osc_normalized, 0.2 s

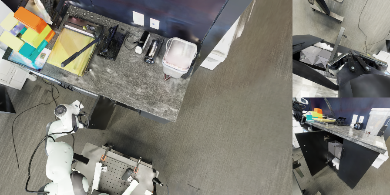R 500 426 391, 2 3 -100, -40 92 2, 0. Camera 574 -81 1833, 16 7 -98, 40 -92 0

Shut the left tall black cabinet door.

[-0.004, -0.001, -0.002, -0.009, -0.004, 0.005, 1.00]
